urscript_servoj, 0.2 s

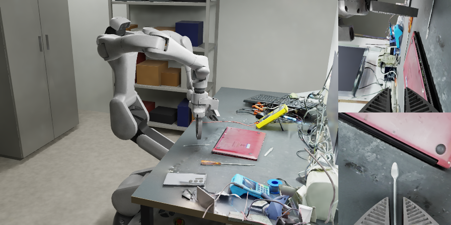R joints 22 -26 -125 -94 160 -46 -47, 190 -72 56, 0 0 -100, 43 -91 0, 18. L joints 2 69 147 -100 24 -7 55, 237 135 90, 64 -76 -11, -16 1 -99, 21. Base. Camera 645 -1729 810, -33 88 -34, 94 35 0
servoj([0.3760, -0.4512, -2.1869, -1.6431, 2.7883, -0.8018, -0.8146]) # right
rq_move(216) # right
servoj([0.0382, 1.2089, 2.5732, -1.7421, 0.4149, -0.1173, 0.9654]) # left
rq_move(211) # left
set_base([0.000, 0.000, 0.0000])

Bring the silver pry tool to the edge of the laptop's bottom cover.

servoj([0.3537, -0.4175, -2.2044, -1.5982, 2.7766, -0.8044, -0.7791]) # right
rq_move(227) # right
rq_move(208) # left
set_base([0.000, 0.000, -0.0002])
